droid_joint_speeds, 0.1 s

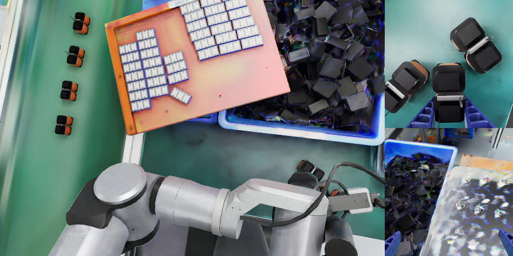R joints -18 -47 -29 -131 -61 90 -81, 442 -321 329, 80 22 -56, 26 -97 -2, 103. L joints -54 11 -68 -101 38 84 72, 226 -132 31, 9 -32 -94, -96 -28 0, 30. Camera 300 38 700, 7 18 -98, 14 -98 -17

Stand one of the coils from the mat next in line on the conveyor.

[0.00, 0.00, 0.00, 0.00, 0.00, 0.00, 0.00, 0.00, -0.33, 0.11, -0.11, -0.12, 0.31, -0.05, -0.32, 0.82]
